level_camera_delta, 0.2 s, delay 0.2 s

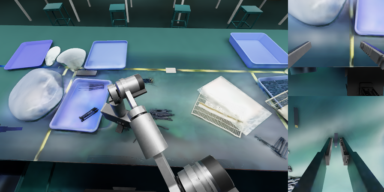R -87 572 185, 0 100 0, -93 0 36, 14. L -549 451 144, 1 95 32, 100 0 -4, 92. Camera 584, 0 83 55, 100 0 0

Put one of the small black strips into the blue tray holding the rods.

R500497500500500500486 L500500500500500500500
